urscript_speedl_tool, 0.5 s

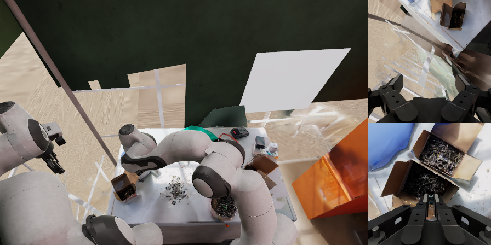R -239 1017 520, 0 100 0, 97 0 -24, 9. L -501 731 373, 0 100 0, 66 0 -75, 85. Camera 1120, 1 77 63, 100 -2 0

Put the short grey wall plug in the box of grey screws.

speedl(in_tool([0.003, 0.003, 0.061, 0.00, 0.00, 0.00]), a=5) # right
rq_move(254) # right
speedl(in_tool([0.000, 0.000, 0.000, 0.00, 0.00, 0.00]), a=5) # left
rq_move(0) # left
